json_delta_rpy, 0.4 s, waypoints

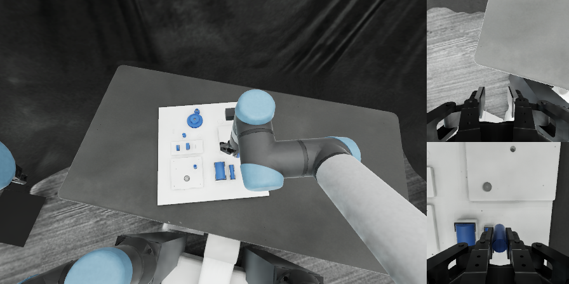R 380 -15 105, 1 0 -100, 26 -97 0, 15. L 164 506 268, 0 0 -100, 26 -96 0, 29. Camera 143 26 758, 37 7 -93, 18 -98 0

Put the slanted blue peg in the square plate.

{"right": {"position": {"x": -71.6, "y": 133.7, "z": -26.2}, "rotation": {"roll": -0.2, "pitch": 0.1, "yaw": 0.0}, "grip": 0.00}, "left": {"position": {"x": 0.2, "y": 0.0, "z": 0.0}, "rotation": {"roll": 0.1, "pitch": 0.0, "yaw": 0.0}}}
